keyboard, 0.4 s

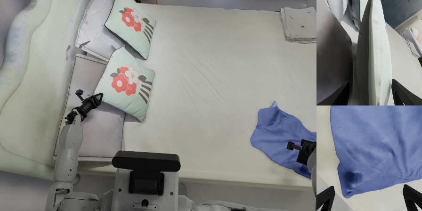R 850 1264 258, 19 97 12, 39 -19 90, 89. L -349 1162 581, 47 31 82, 71 -69 -14, 55. Camera 1434, 1 91 41, 100 -1 0

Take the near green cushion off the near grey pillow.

R> a18 r12 w36 i1 j2 L> a1 r1 w1 x55
